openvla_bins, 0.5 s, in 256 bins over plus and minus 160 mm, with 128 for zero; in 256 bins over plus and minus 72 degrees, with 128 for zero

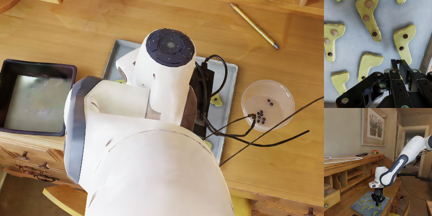R -34 36 851, -13 34 93, -16 92 -36, 6. Camera 843, 0 -36 -93

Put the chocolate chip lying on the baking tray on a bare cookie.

128 131 136 128 127 128 1
